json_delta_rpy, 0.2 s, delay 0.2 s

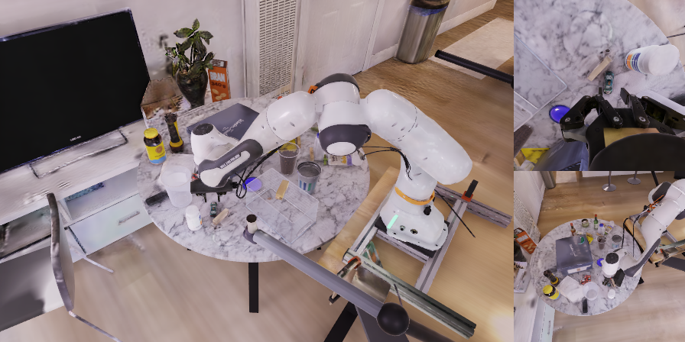R 598 337 72, 1 -1 -100, 73 68 0, 47. Camera -80 898 1074, 45 -55 -70, -78 -63 0

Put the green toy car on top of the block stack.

{"arm": {"position": {"x": 0.0, "y": 0.3, "z": 1.1}, "rotation": {"roll": -0.1, "pitch": -0.1, "yaw": 0.1}}}
